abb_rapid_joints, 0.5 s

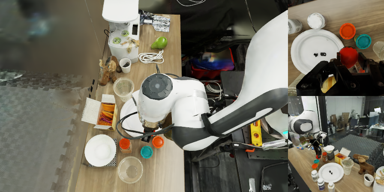R joints 24 24 -13 -123 9 148 18, 563 114 152, 1 1 -100, 24 97 1, 38. Camera 571 318 854, 3 -45 -89, -100 -7 0
MoveAbsJ [24.4,24.3,-13.0,-123.4,8.7,148.1,18.1], vmax, fine, tool0;
g_MoveTo 37.5;

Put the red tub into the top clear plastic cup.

MoveAbsJ [18.2,27.1,-13.6,-114.8,7.3,141.2,6.6], vmax, fine, tool0;
g_MoveTo 0.5;
